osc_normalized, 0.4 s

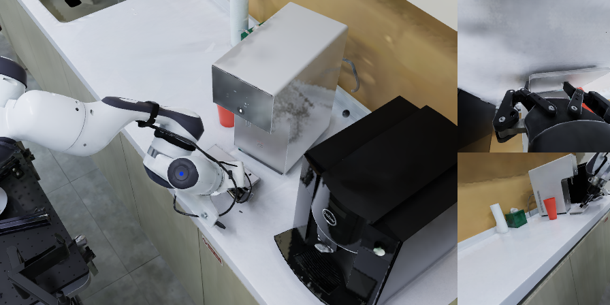R 606 -402 20, 60 23 -76, -19 97 15, 84. Camera 79 -1126 1193, 37 53 -76, 82 -57 0

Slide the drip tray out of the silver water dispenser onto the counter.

[-0.002, 0.002, -0.008, 0.000, 0.000, 0.000, -1.00]
